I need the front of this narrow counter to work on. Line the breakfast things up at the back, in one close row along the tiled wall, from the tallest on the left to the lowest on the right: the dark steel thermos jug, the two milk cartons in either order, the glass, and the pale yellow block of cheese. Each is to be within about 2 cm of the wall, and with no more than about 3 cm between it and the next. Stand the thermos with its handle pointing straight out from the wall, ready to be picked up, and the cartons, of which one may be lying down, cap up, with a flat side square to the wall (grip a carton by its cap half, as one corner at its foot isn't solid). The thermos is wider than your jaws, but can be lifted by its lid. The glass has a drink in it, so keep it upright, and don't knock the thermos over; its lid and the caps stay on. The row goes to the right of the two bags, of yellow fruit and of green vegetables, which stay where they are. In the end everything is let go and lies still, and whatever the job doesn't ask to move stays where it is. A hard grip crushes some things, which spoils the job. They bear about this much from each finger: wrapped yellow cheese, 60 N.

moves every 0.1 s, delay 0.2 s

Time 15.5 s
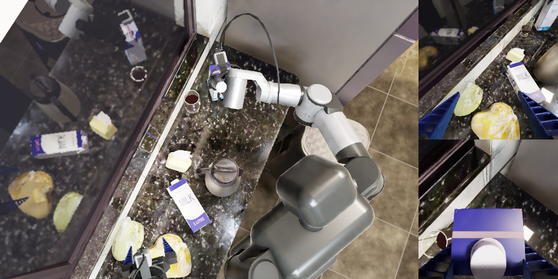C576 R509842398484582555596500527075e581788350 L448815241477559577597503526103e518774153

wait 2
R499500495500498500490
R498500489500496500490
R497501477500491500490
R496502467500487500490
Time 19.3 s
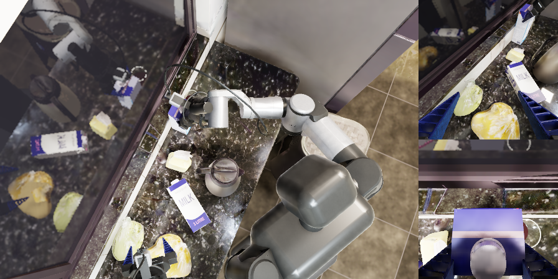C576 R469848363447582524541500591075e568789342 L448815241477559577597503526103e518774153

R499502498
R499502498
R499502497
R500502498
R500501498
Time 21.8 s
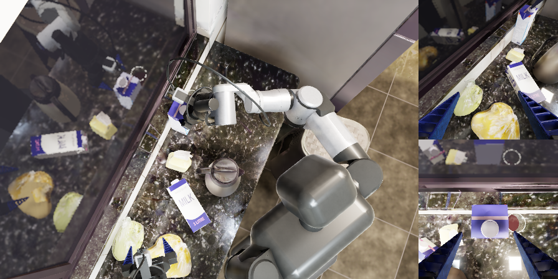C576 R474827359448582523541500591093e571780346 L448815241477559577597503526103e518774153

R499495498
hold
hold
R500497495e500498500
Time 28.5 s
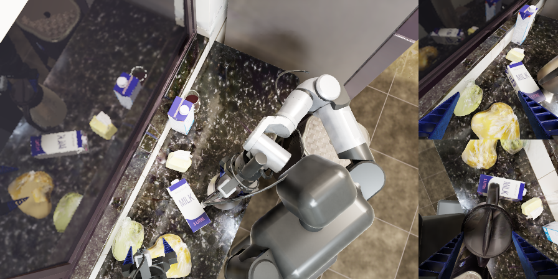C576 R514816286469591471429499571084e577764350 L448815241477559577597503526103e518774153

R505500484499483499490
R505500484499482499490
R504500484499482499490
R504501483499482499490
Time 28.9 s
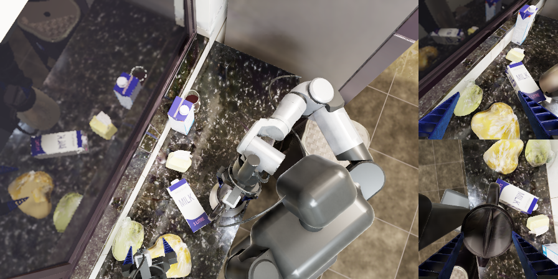C576 R516816279479591463413499549084e573765347 L448815241477559577597503526103e518774153

R505501483499482499490
R501503486499484499490
R498505489500486499490
R497508495500493499490
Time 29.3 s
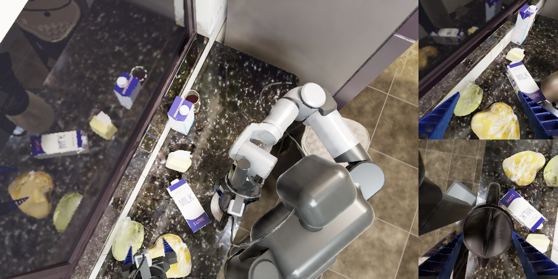C576 R517817273490591459403500523084e568767344 L448815241477559577597503526103e518774153

R498510499
R499510501
R500507499
R501506498
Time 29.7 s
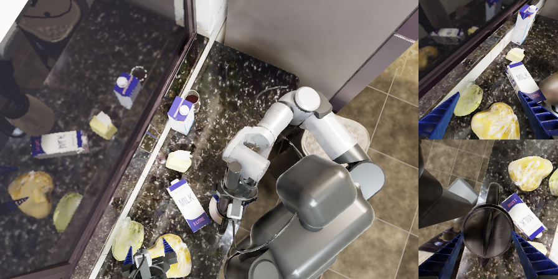C576 R516820272494591459401499514084e565769341 L448815241477559577597503526103e518774153

R500508499
R501508499
R502507499
R502505498
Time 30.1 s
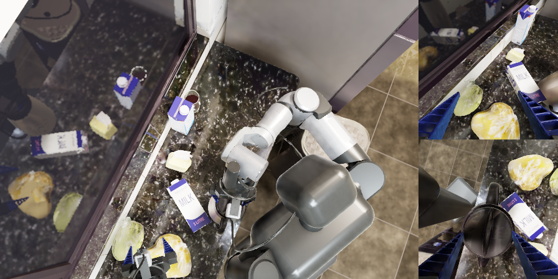C576 R515822272494591458401500514084e565770341 L448815241477559577597503526103e518774153

R502503498
R503502497
R503502497
R502502498
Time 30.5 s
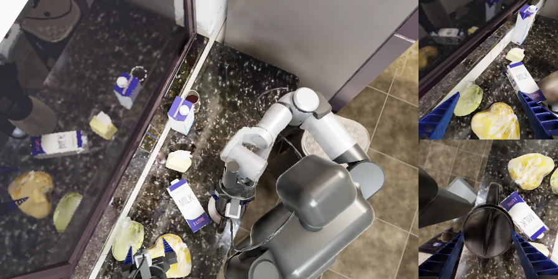C576 R515823272493591458401500515084e565771342 L448815241477559577597503526103e518774153

R502502498
R502501498
R502501499
R502501500
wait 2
R501501500500499500520
R501501500500499500520
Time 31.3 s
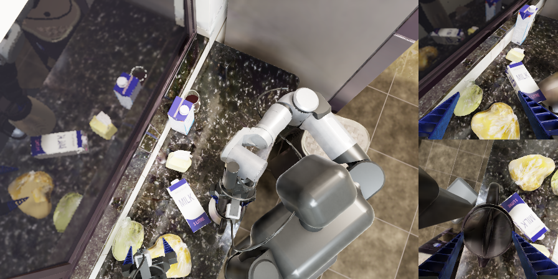C576 R515823271494590458401500514084e565771341 L448815241477559577597503526103e518774153

R501500500500500500516
R500500501
hold
hold
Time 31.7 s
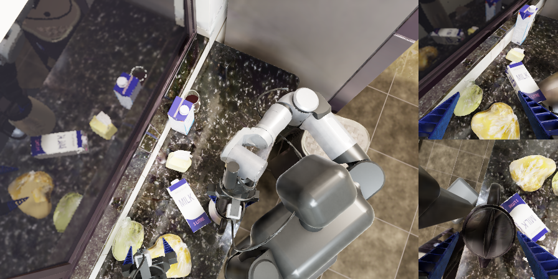C576 R516823271494590457401500514102e565771341 L448815241477559577597503526103e518774153

hold
R498493503
R498487505
R490483513499506500500
R482482520497512501500
R477487525496517501496
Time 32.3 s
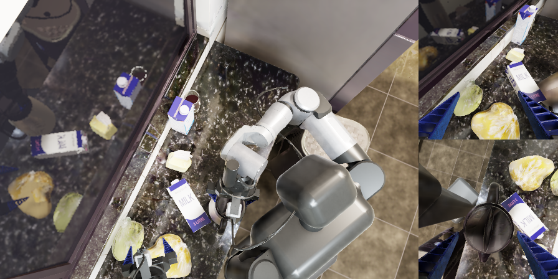C576 R514819274493590457401501516102e566770342 L448815241477559577597503526103e518774153

R476493525496518501500
R485497516498511501500
R485500516498512501500
R478503523496517502500
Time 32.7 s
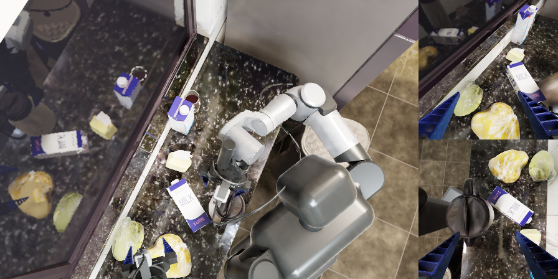C576 R506816282484588456407500536099e569769345 L448815241477559577597503526103e518774153

R485503518497511501500
R487508516498511501500
R481513520497516502500
R488510515498511501500
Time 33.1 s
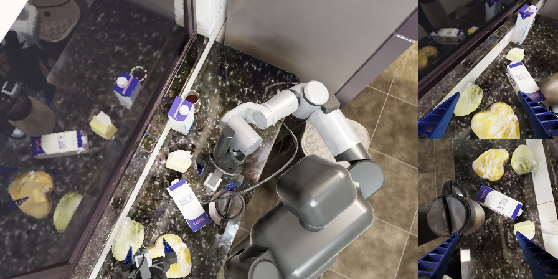C576 R499817290473586456415500552099e572771347 L448815241477559577597503526103e518774153

R489513513498511501500
R483520518497517502500
R490516513498511501500
R492517509499510502500
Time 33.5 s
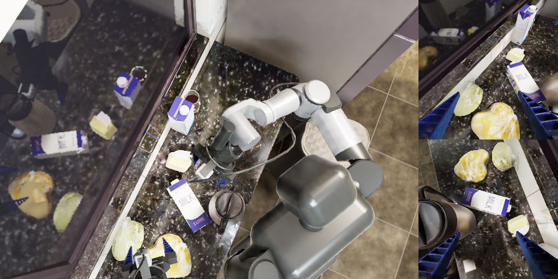C576 R492822297462583460427500569099e575774349 L448815241477559577597503526103e518774153

R487524514498516503500
R494519509498510501500
R494519508499510502500
R488525512498516503500
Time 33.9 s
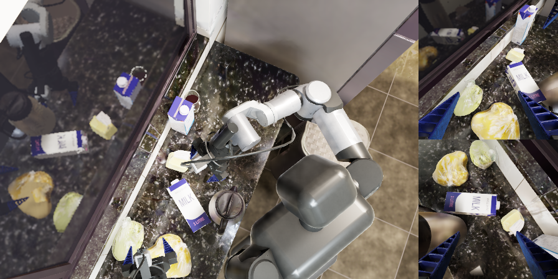C576 R488830302453581466442500581099e578780350 L448815241477559577597503526103e518774153

R495521507498510501500
R494520507499510502500
R489526511499516504500
R495521506499510501500
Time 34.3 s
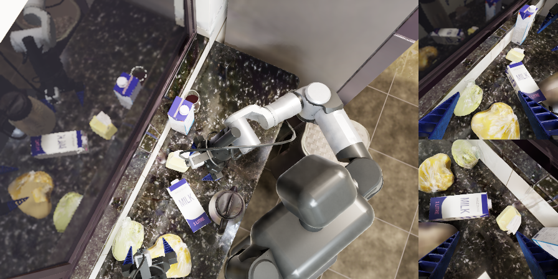C576 R484838307444579474457500590099e580785350 L448815241477559577597503526103e518774153

R495520505499510501500
R489526512499516504500
R496521505499509502500
R496517504499508501500
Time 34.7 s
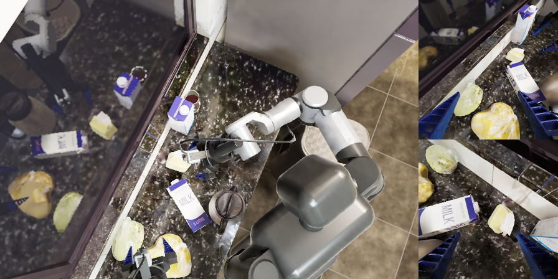C576 R479849313435575487480500598099e581791349 L448815241477559577597503526103e518774153

R490519509499513503500
R495517505499509501500
R496515504500507501500
R494515507500509502500
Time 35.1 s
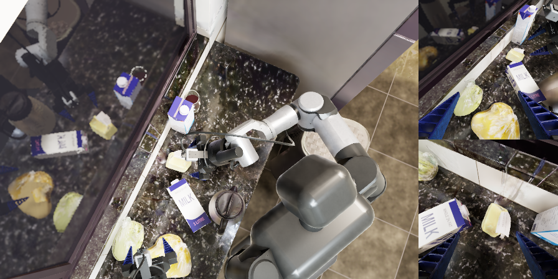C576 R477855315432574494492500600099e581797347 L448815241477559577597503526103e518774153

R498515504500507501500
R497511505500505501500
R497510504500505501500
R497509504500505501500
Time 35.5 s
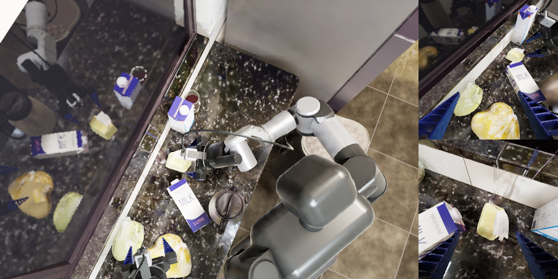C576 R475860317430572502503500600099e580802344 L448815241477559577597503526103e518774153

R498507502500503500500
R498506503500503500500
R498506503500504500500
R499507503500504500500
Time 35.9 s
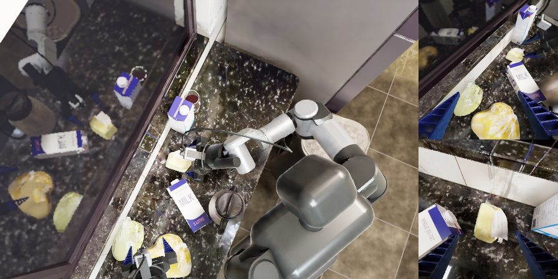C576 R474863318430571506509500600099e580805342 L448815241477559577597503526103e518774153

R498507503500504501500
R499505502
R500502500
hold
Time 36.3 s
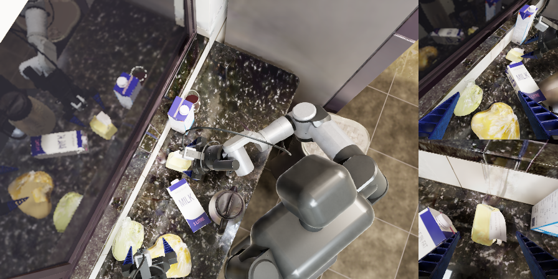C576 R473865319429570510514500599099e579807341 L448815241477559577597503526103e518774153

hold
R499507501
R497514501
R497520500500501499500
R496522501500502499500
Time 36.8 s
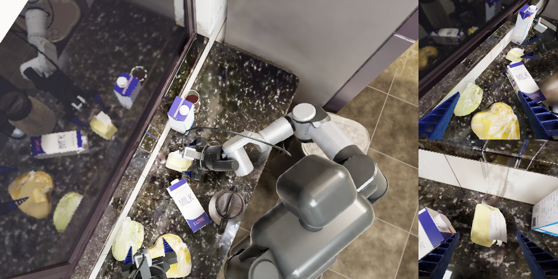C576 R473867320429570510514500599099e579807340 L448815241477559577597503526103e518774153

R496520501
R497518501
R498513501
R499510501
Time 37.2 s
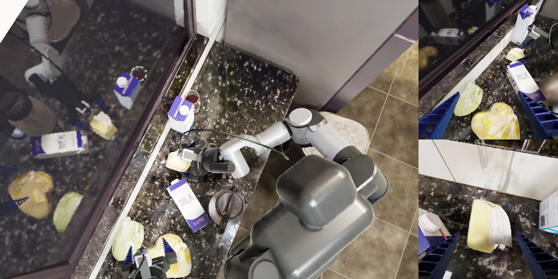C576 R471875320430570511516500599099e578810337 L448815241477559577597503526103e518774153

R498507500
R499506500
R499503499500499501460
R500501499500499501460
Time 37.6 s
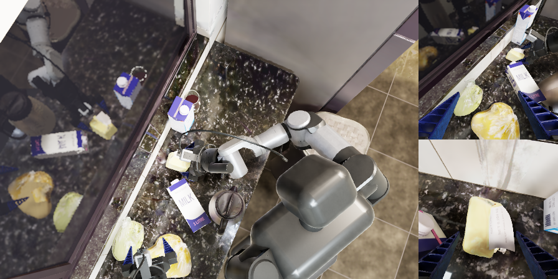C576 R470879320430571511517500599099e577812335 L448815241477559577597503526103e518774153

R501501500500500500460e498496502
R501501501500500499460e498496502
R501501501501500499460
R500500501500500500460
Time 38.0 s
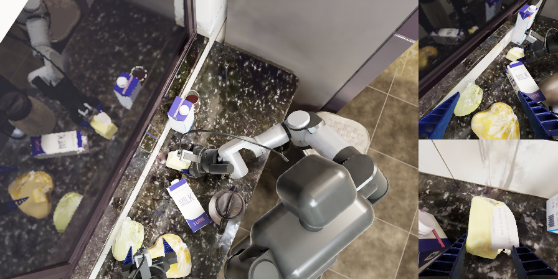C576 R470879320429570511516501599065e577811335 L448815241477559577597503526103e518774153

R500501501500500500460
R501501500500500500460
R501495500
R500489500
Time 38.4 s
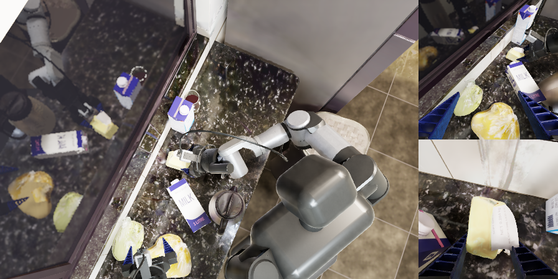C576 R470879320429570511516501599064e577811335 L448815241477559577597503526103e518774153

R499482500
R497476499
R496483498
R496492498
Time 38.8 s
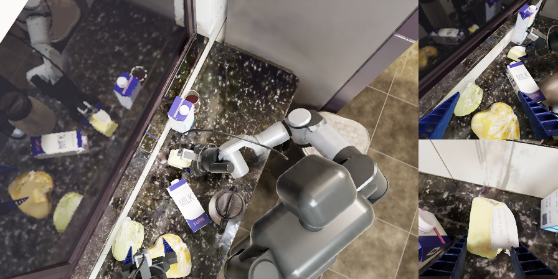C576 R471875321431571511516500599062e577810337 L448815241477559577597503526103e518774153

R497496498
R497496498
R497496499
R497496499
R498498499
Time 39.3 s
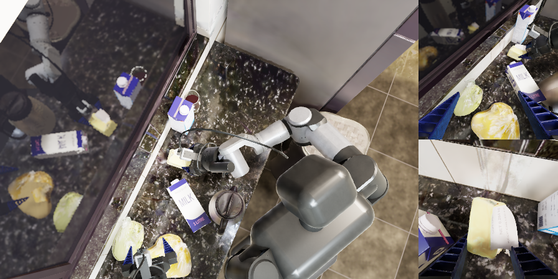C576 R471873321430571511516500599062e577809337 L448815241477559577597503526103e518774153

R499499499
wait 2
R505500502
R510500505500501500490
R521501514500503499490
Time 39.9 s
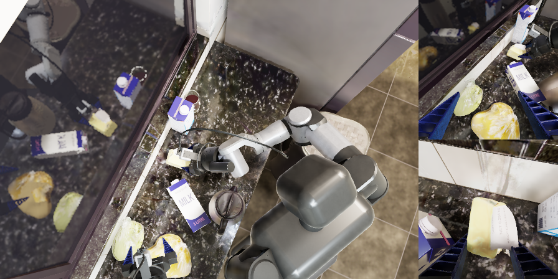C576 R471872320429570511515501599062e578808339 L448815241477559577597503526103e518774153

R528501518
R521501514500502500490
R521500512
R527499515500502500490
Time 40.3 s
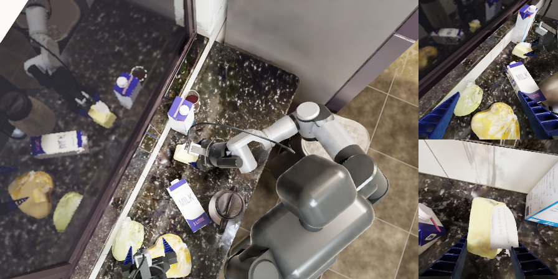C576 R480873326431571513519500598062e586808343 L448815241477559577597503526103e518774153

R532502521501504500490
R519501510
R518501511
R524500518500502500490
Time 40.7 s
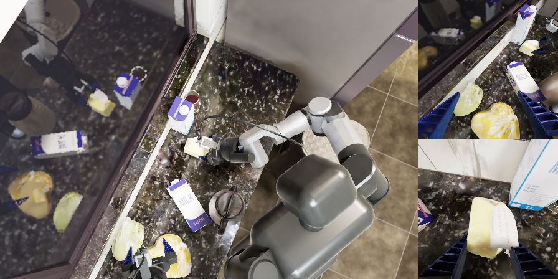C576 R490873332431570516522500598062e596808347 L448815241477559577597503526103e518774153

R530502525500504499490
R518501513
R516500515
R520500521500502500490
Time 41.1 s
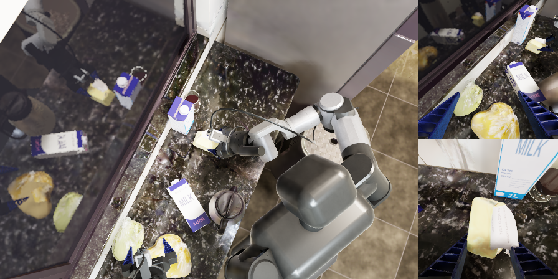C576 R499873340431571518525500597062e605805350 L448815241477559577597503526103e518774153

R525501530501504499490
R515501516
R513501519500501500490
R516501525499502500490
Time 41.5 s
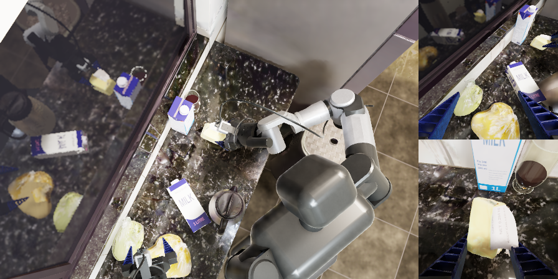C576 R506873349432571520528500596062e613802352 L448815241477559577597503526103e518774153

R520502535500504500490
R512501521
R510501523501502499490e506489504
R510501529500502499490
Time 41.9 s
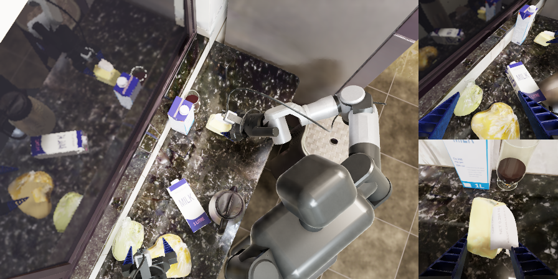C576 R511872357432570521530501595062e619798353 L448815241477559577597503526103e518774153

R514501539501503499490
R510502537501503500490
R506502538501503500490
R504502533501503499490
